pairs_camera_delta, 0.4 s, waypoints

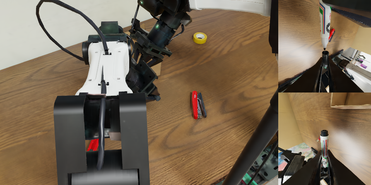R -5 -67 733, -55 77 34, 66 15 74, 14. L 38 6 672, 56 30 77, 68 -70 -22, 14. Camera 694, 0 -65 -76

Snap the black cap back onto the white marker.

R: position x=+1 y=+0 z=+1 rotation rx=+0.2 ry=+0.1 rz=-0.1 grip=-14 | L: position x=-7 y=-7 z=+4 rotation rx=+0.5 ry=-0.5 rz=-0.6 grip=-14
